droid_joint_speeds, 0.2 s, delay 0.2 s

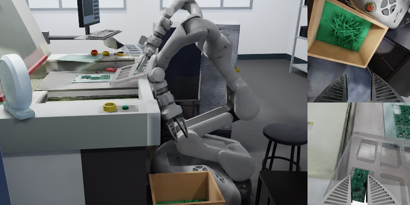R joints 132 -51 -163 -148 172 -19 -51, 403 -189 111, 49 0 -87, 8 -100 4, 30. L joints -92 49 168 -131 -63 66 -40, 224 411 -96, -37 27 -89, -88 -41 23, 49. Camera 501 1786 599, -9 -93 -34, -100 10 0

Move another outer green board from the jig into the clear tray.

[-0.03, 0.01, -0.02, -0.07, -0.05, 0.10, 0.02, 0.85, 0.00, 0.00, 0.00, 0.00, 0.00, 0.00, 0.00, 0.59]
